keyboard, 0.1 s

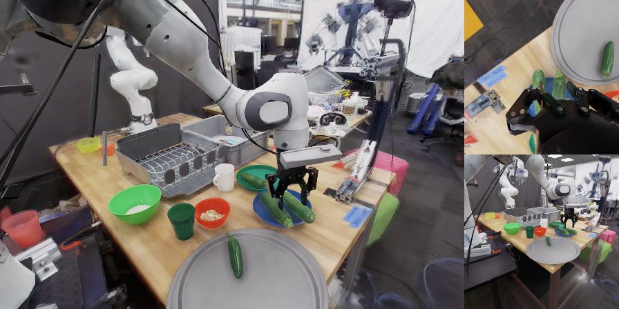R 149 411 512, 6 98 -18, -98 2 -20, 64. Camera 497, -2 44 90, 100 5 0

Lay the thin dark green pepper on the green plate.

> a24 s14 i2
